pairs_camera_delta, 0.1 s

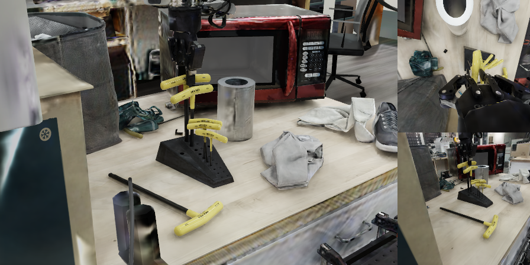R -29 -129 1117, 2 92 39, 50 32 -80, 36. Camera 533, 0 -92 -40

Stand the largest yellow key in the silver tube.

position x=-1 y=+4 z=-2 rotation rx=+0.9 ry=+0.8 rz=+1.2
